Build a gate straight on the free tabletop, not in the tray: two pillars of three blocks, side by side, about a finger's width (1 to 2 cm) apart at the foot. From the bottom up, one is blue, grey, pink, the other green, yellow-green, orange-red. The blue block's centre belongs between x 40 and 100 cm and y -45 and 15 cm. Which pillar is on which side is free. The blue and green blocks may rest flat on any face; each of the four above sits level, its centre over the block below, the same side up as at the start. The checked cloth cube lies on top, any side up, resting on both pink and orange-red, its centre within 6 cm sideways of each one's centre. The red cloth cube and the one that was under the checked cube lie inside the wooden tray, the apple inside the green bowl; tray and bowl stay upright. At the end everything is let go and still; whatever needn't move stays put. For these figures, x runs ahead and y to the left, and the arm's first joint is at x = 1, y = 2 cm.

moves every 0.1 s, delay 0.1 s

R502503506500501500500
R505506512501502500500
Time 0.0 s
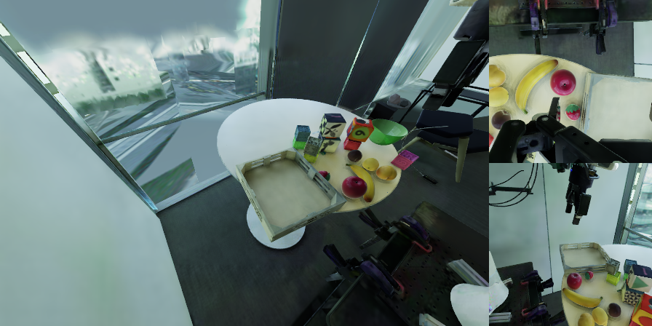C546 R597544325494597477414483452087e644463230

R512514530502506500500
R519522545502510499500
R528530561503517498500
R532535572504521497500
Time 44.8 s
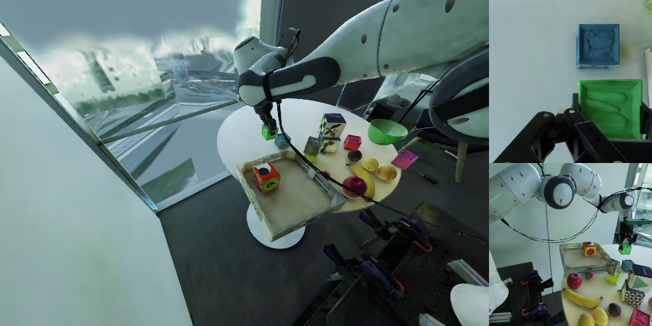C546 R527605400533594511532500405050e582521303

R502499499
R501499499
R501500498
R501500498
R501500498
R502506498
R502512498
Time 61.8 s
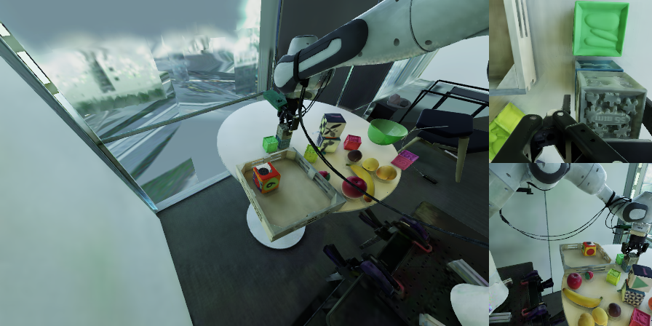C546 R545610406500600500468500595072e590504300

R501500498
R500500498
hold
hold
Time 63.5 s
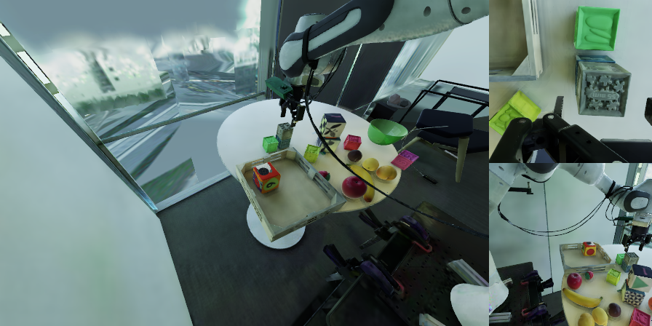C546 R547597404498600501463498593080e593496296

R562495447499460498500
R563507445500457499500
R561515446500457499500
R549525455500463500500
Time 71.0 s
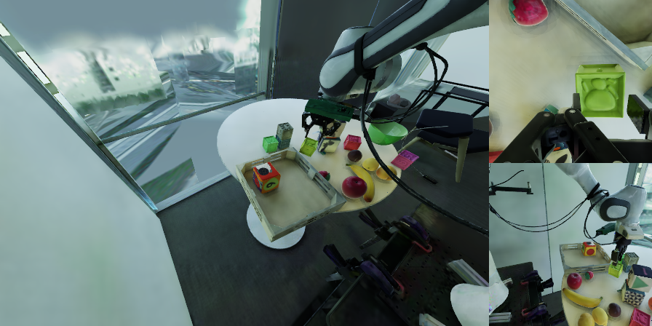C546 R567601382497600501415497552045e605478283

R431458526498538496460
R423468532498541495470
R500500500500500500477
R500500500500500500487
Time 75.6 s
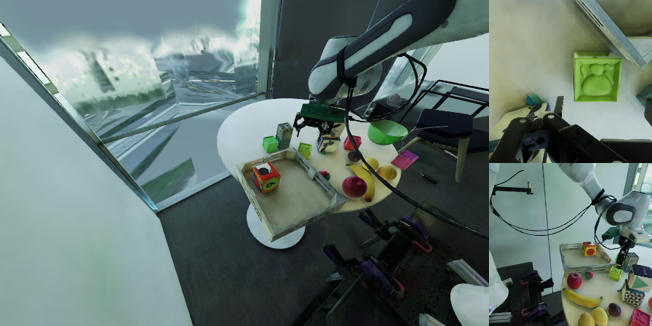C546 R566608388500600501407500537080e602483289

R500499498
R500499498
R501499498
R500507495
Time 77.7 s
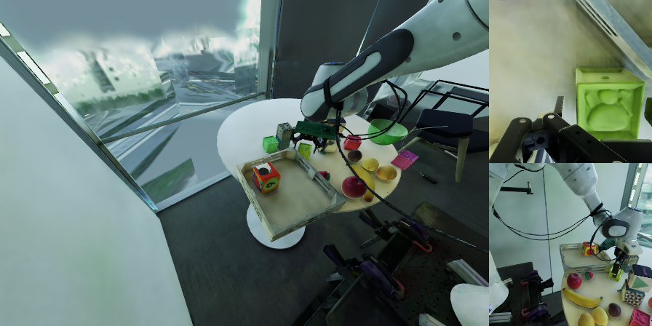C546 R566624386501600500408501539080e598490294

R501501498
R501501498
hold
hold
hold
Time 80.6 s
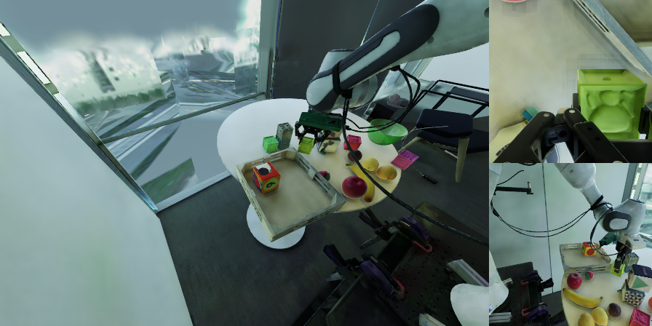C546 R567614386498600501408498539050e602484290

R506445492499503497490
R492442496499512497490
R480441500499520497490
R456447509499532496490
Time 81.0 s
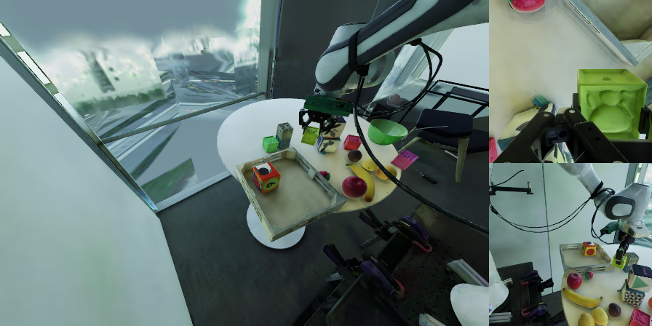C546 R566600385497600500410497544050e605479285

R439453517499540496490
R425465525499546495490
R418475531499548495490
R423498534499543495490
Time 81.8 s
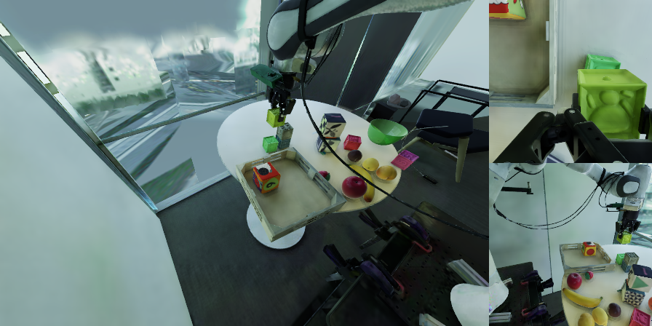C546 R530587394497600500460499592050e590492291

R499557517500507496490
R501545515501505498490
R501533513501504498490
R500522511501503499490
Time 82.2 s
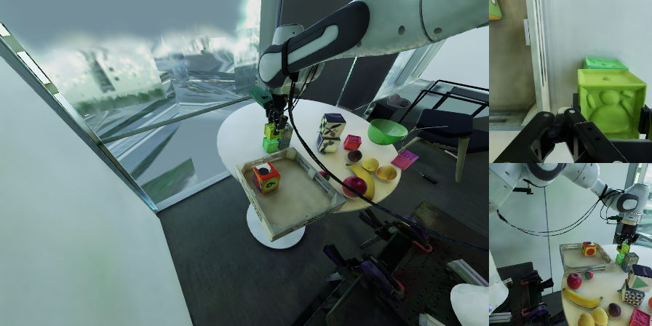C546 R530604396500600498465501594050e586502296

R498515509501503499490
R497508508
R496504507
R496502507
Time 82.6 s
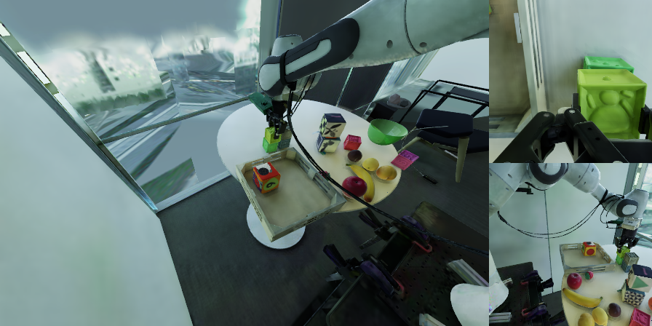C546 R531609397500600498466501594050e585505297

R496501507
R497502506
R499502504
R500502502
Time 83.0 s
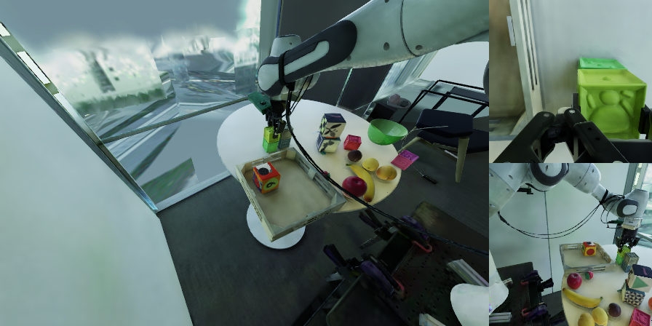C546 R530609399500600500467500594050e585506298

hold
R501499499
R502498498
R502498497
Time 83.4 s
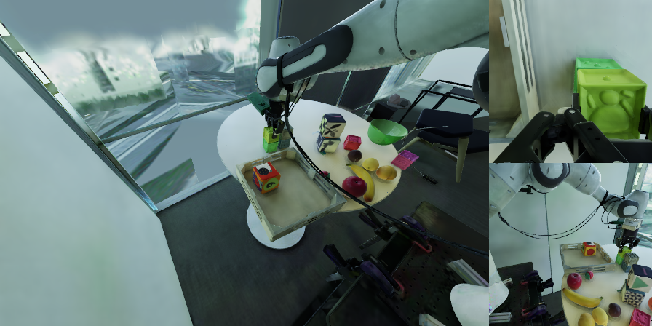C546 R529610399500600500468500595050e584507298

R501498498
R501499498
R501499498
R501499498
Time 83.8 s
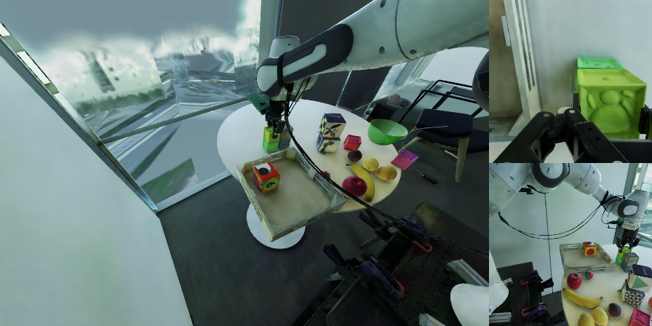C546 R530610399501600499468501595050e584507298

R501499498
R501499498500500500537
R501499498500500500537
R501499498500500500537
R501499498500500500530
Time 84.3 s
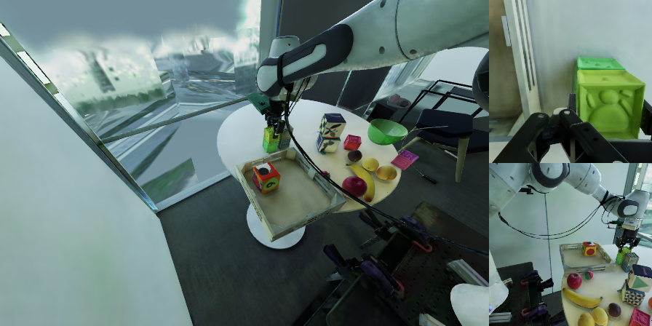C546 R530610399501600499468501595063e584507298

R501499498500500500520
R501499498500500500510
hold
R501500498
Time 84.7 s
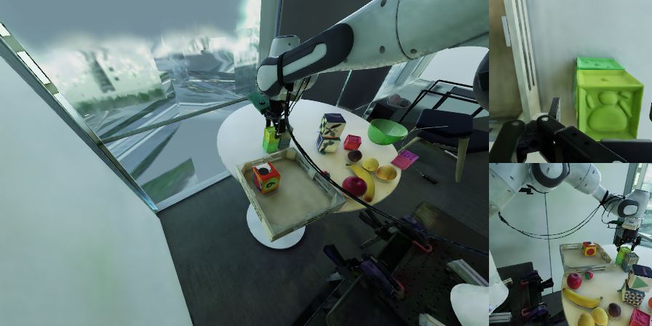C546 R530609399500600499468501595087e584507298

R501501498
hold
hold
hold
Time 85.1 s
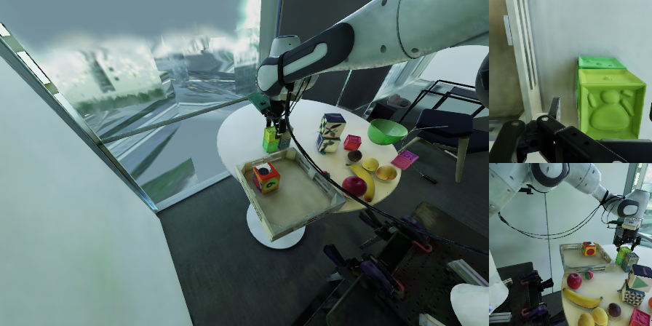C546 R530609399501600499468501595087e584507298

hold
R499492500
R499484501
R501471499
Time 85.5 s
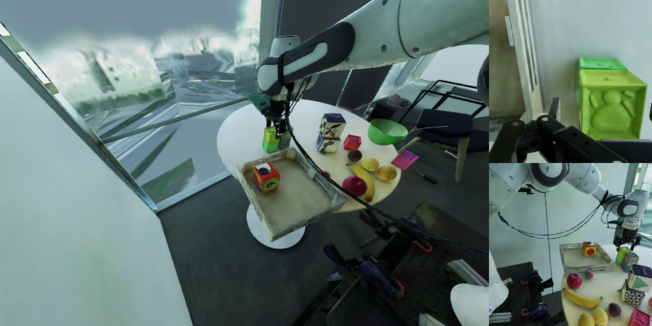C546 R530609399500600499468501595087e585506298

R504460497
R520457482
R536458468
R554472449500501498500
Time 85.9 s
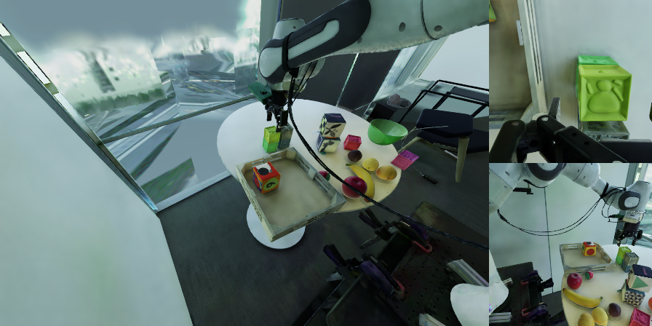C546 R531599397499600500468500595087e587500294

R565484436500501499500
R571495427500502500500
R574501423
R575502422501501500500
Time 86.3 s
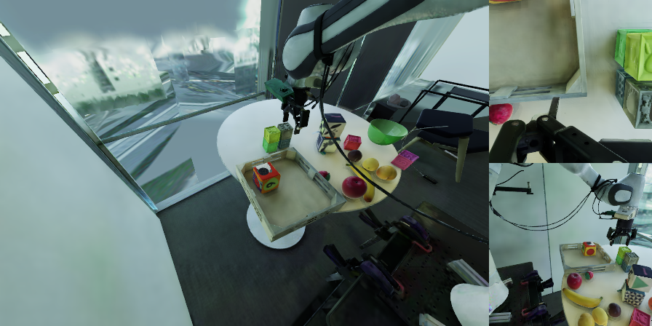C546 R547594382501600498472502596087e595483283

R574501423502501501500
R572499424502502501500
R570498426503502502500
R567497428503503502500
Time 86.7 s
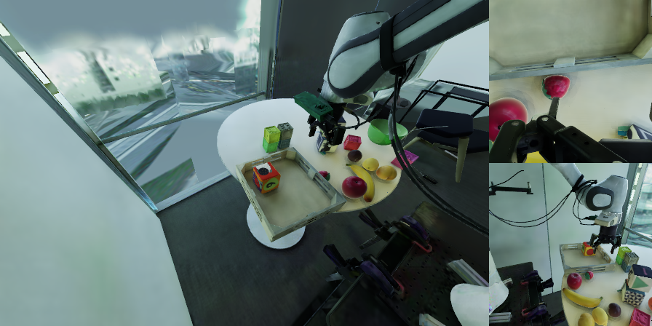C546 R568596360502600497473504596087e611469269

R566497430503503503500
R559502437503503503500
R554508445504502503500
R537511465504502503500
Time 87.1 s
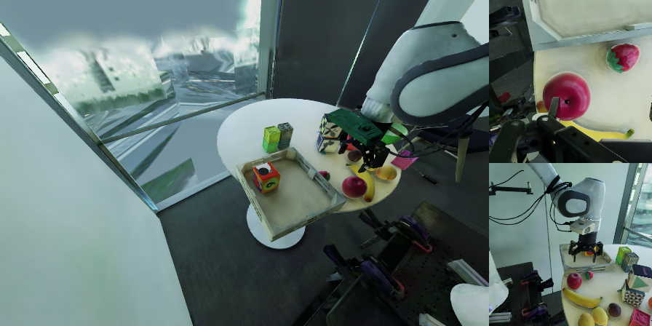C546 R588599338503600496475505597087e629463256

R523513482504502503500
R510507499504502502500
R504501510504501501500
R502496515504501500500
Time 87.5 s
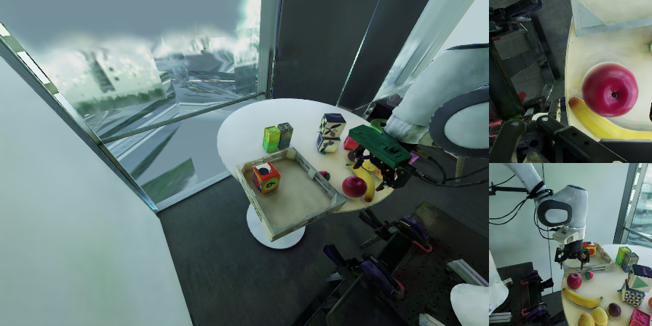C546 R595605327500600496476504597087e637462250

R501494517504501500500
R502494517504501500500
R502494517504501500500
R502494515503501500500
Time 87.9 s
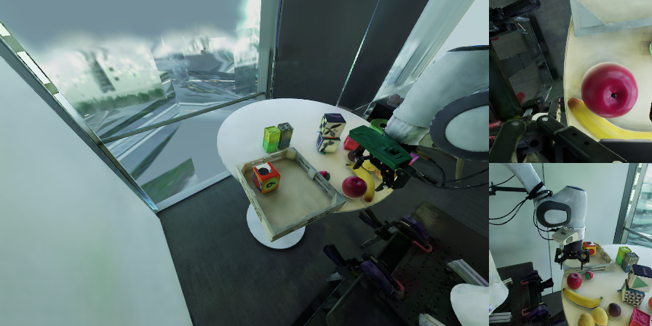C546 R595605328500600498476502597087e637462250

R501495512
R500496508
R500498505
hold
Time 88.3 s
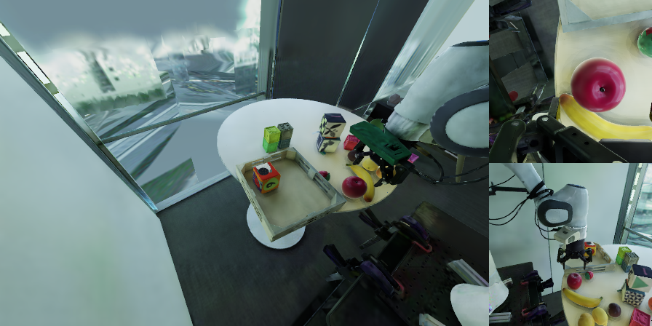C546 R595603331499600500477499597087e637462250

hold
R501502499
R501502499
R501502499
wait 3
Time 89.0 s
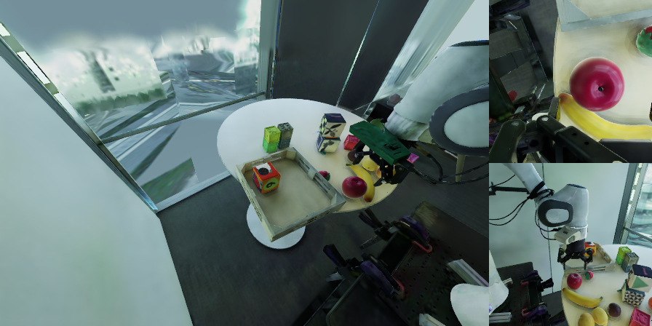C546 R596603331500600500477500597087e637462251

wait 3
R500506500
R500513500
R500524500
R499534502
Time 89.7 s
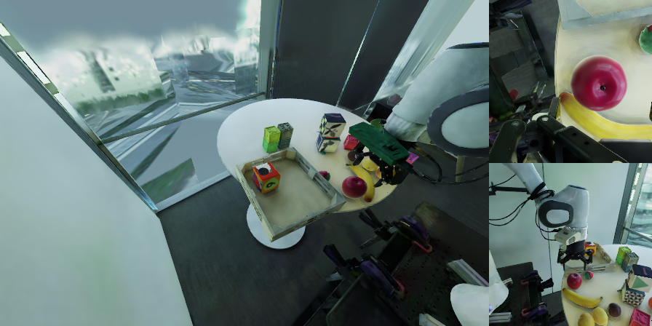C546 R596605331501600500477501597087e635462252

R497537501
R498536500
R498533500
R498530501
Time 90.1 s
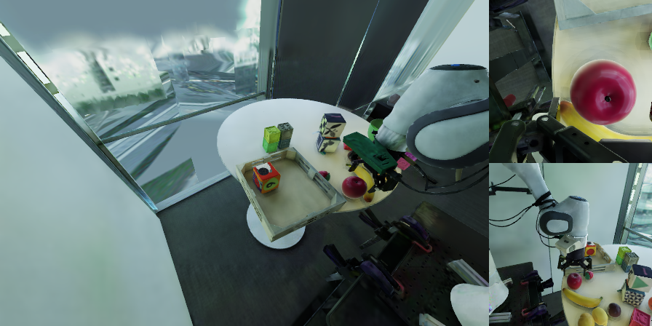C546 R596614331501600499478501598087e627463258

R499526502
R499523503
R498516503
R497509503
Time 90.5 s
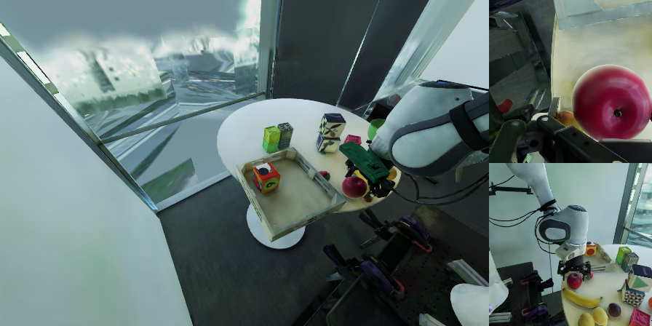C546 R597621331500600498478502598087e620465263

R497504503
R497502503
R497501502
R497501502
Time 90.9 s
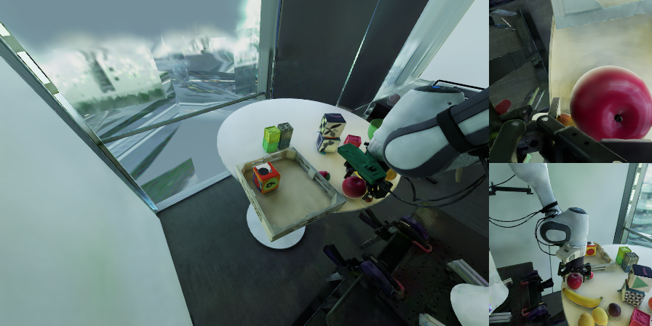C546 R597622331501600498478502597087e618466265

R498501501
hold
hold
R501501498
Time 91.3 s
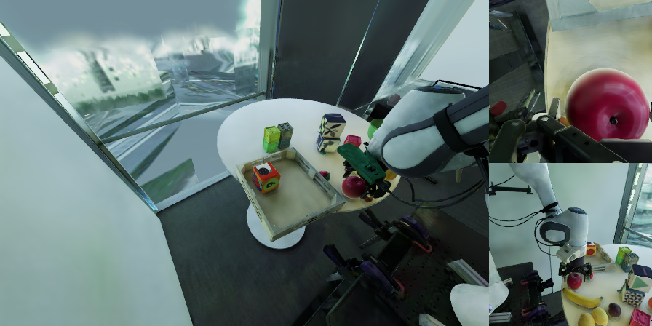C546 R596622332500600500477500597087e617466265

R501500498
R501500498
R500500498
hold
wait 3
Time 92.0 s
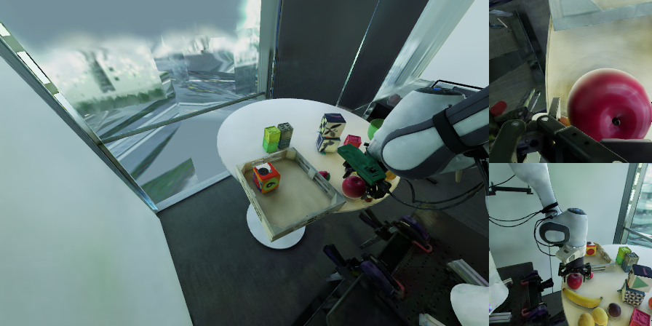C546 R596623332500600500477500597087e617466265

R500499499500500500460
R500499499500500500460
R500499500500500500460
R500499500500500500460
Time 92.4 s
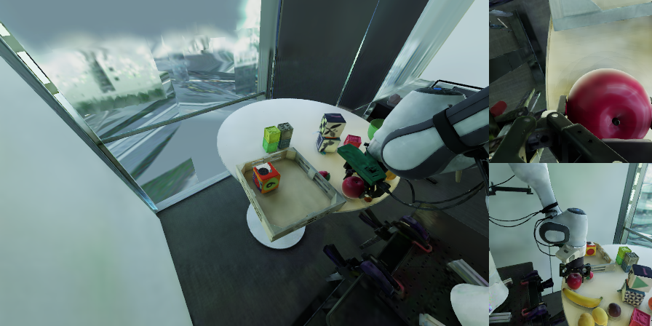C546 R596623332500600500477500597074e617466265

R500500500500500499460
R500500500500500499460
R500500500500500499460
hold
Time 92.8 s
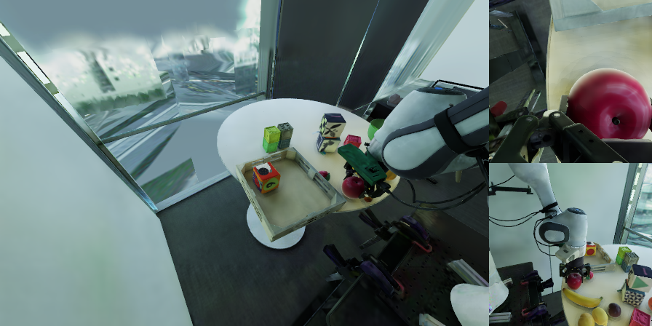C546 R596623331500600500476500597072e617466265

hold
hold
hold
R500495500
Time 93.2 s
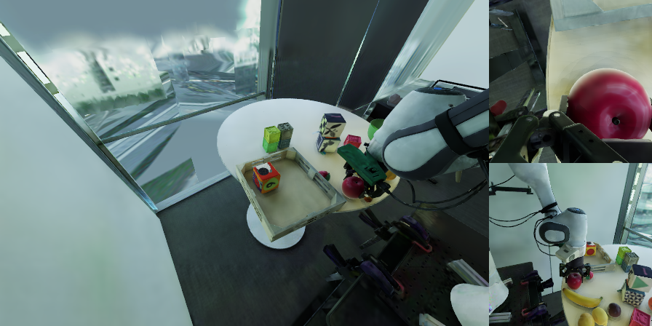C546 R596623331500600500476500597072e617466265

R500491500
R500483500
R500476500
R505468504498500502490
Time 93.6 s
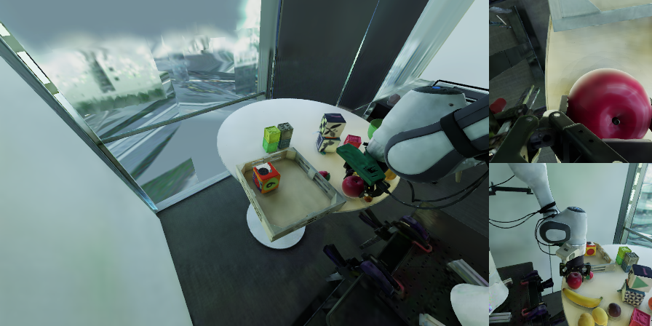C546 R596621332502600501476500597072e619466264

R510462508498499503490
R526460525498492503490
R540459541499485502490
R554463556499476501490
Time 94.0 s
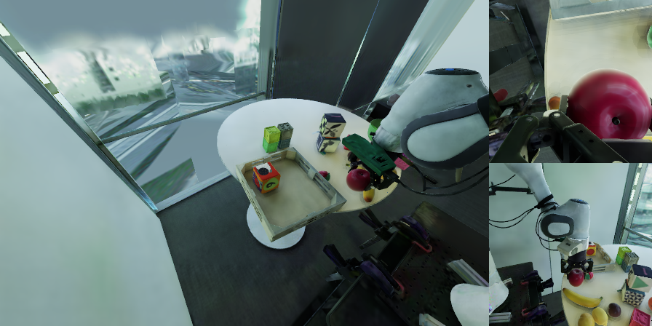C546 R599613335501600500472500596072e627464260

R562468564499469501490
R565473568499463500490
R565477569498459500490
R563480570498456499490
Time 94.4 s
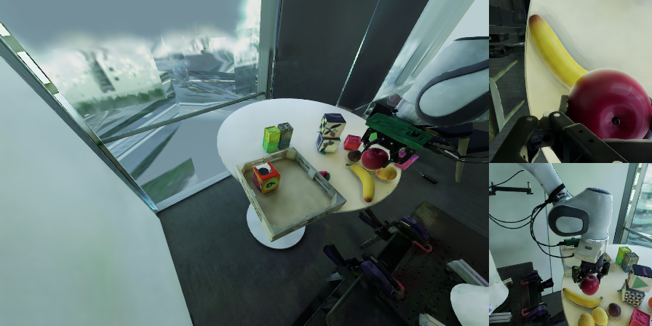C546 R617603352500600502446498584072e631464261

R562483572498453498490
R562484574498452498490
R562486574498452498490
R562486575497453499490
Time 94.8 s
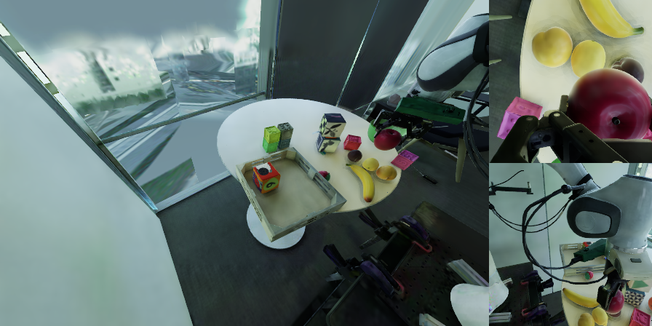C546 R636596371500600502415499552072e628466269

R561487575497453499490
R560489576497456500490
R559490577497458500490
R555500573497464501490
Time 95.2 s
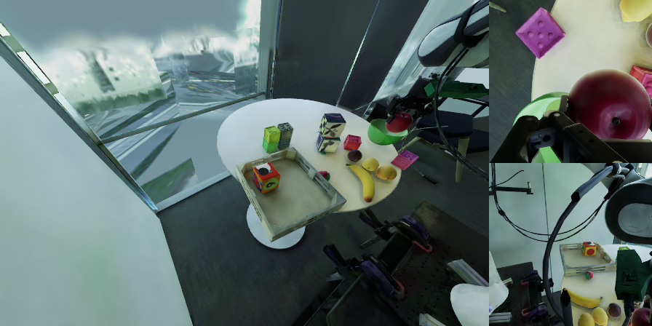C546 R655590390502600502401502511072e625473284

R551508570498469501490
R535519554498478502490
R521526539498484502490
R507523525498489503490
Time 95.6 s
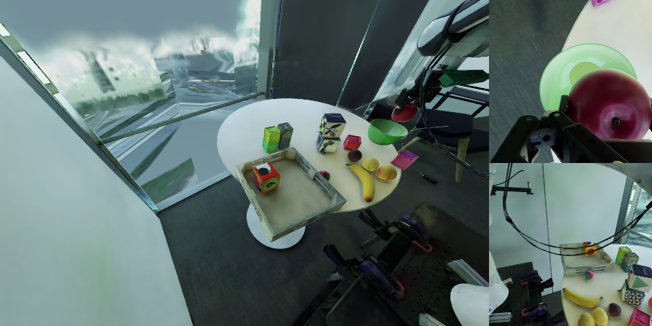C546 R670590405503600501401503485072e628483298

R500515516499493504490
R497507511499495504490
R498502508500496504490
R499501507500497504490
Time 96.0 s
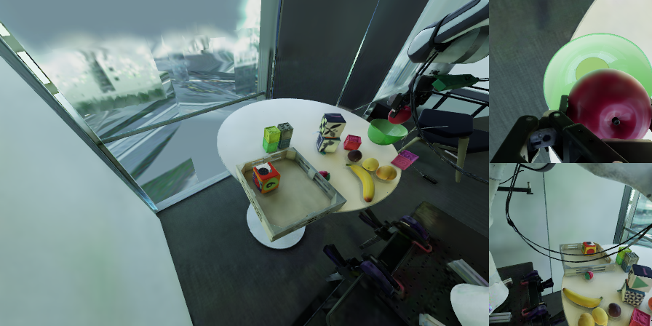C546 R672594409504600500402504480072e629488303

R499502506500497504490
R500503505500498504490
R501503504500498503490
R500503502
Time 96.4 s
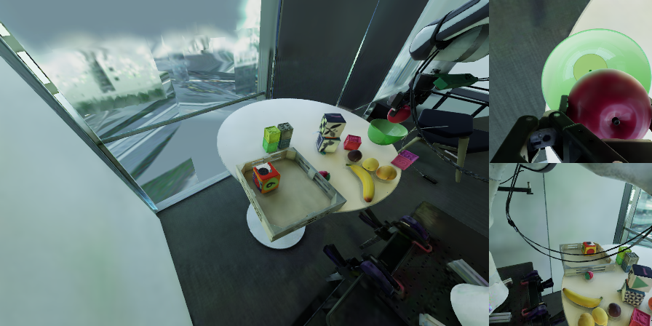C546 R671594410501600500403501477072e630488304

R499502501
hold
hold
hold
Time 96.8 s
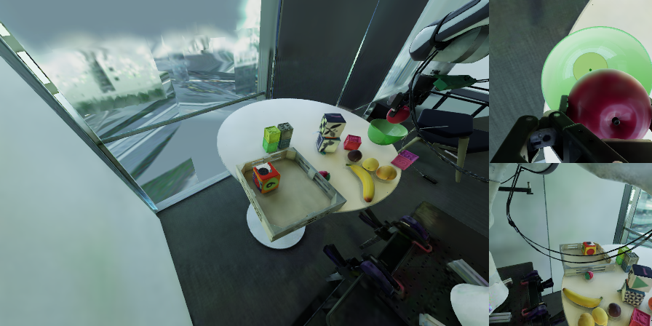C546 R671595411500600500403500476072e630489305

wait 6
R500505498
R500510498
R500527498
R500544498
R501558499
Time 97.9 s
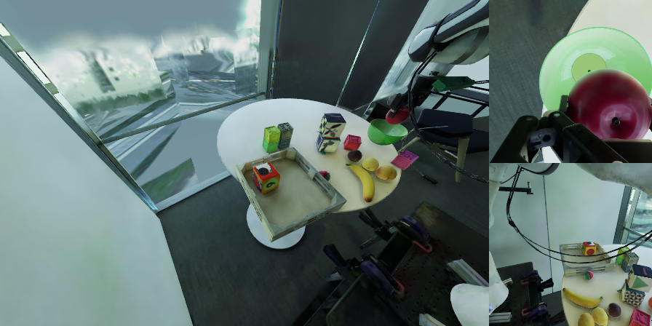C546 R671597410499600500403499477072e630490306

R502566501
R503557501
R503545502
R503530503
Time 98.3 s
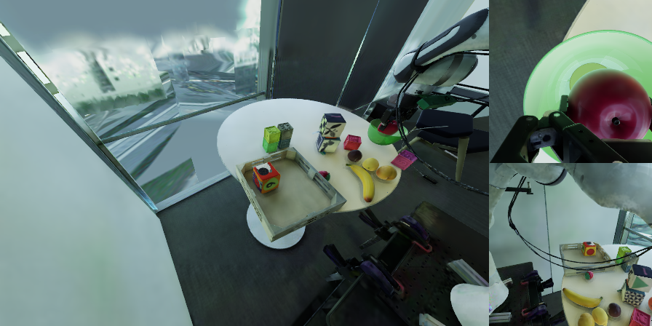C546 R671614409500600498403499477072e630496310

R502520504
R502511504
R502506504
R502504504
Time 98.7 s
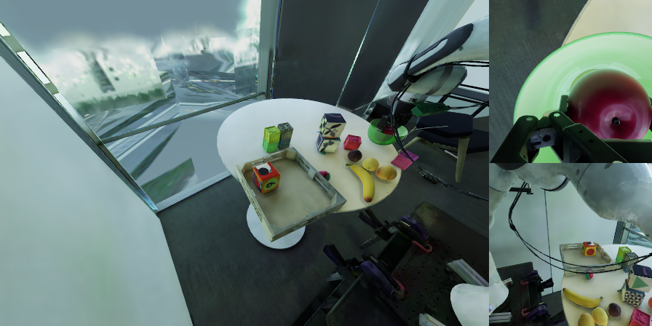C546 R671620409500600498403500477072e630499312

R502504504
R502504504
R502504503
R501503501
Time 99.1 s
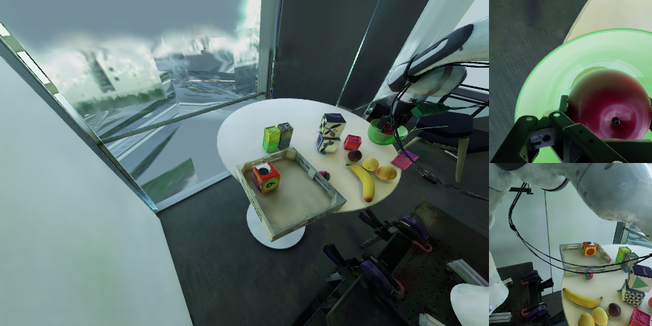C546 R671620410500600500403500477072e630499312

R500502500
hold
hold
hold
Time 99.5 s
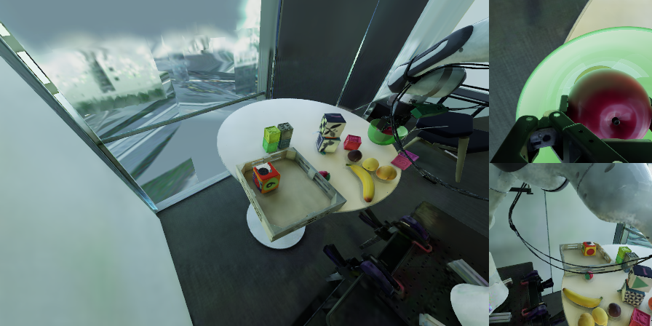C546 R671621410500600500403500477072e631500312

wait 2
R500500499500501499514
R500500499500501499509
R500500499500501499509
hold
